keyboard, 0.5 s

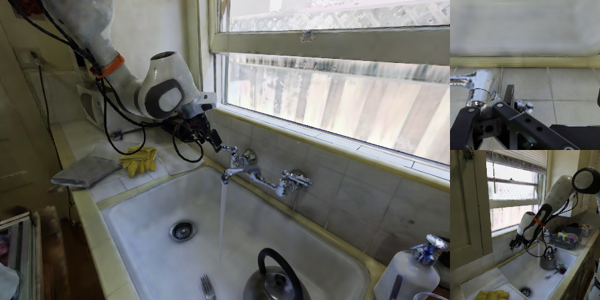R -48 329 649, 31 90 29, -67 -1 74, 88. Camera 503, 1 46 89, 100 -2 0

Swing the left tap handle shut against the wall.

> d9 w12
